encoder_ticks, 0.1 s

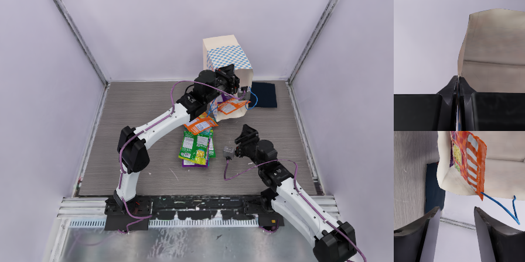R joints 26 36 18 1 0 -89, 277 -206 197, 86 43 -28, 26 11 96, 44. L joints -48 118 112 6 0 80, 451 -144 396, 67 -75 1, -13 -12 -98, 3. Camera -165 -12 972, 50 1 -87, 0 -100 -2
2349,2457,2258,2059,2050,1040,44,1497,3389,3322,2118,2048,2958,3

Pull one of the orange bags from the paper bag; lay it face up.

2356,2573,2253,2233,2072,979,45,1497,3389,3322,2118,2048,2958,0
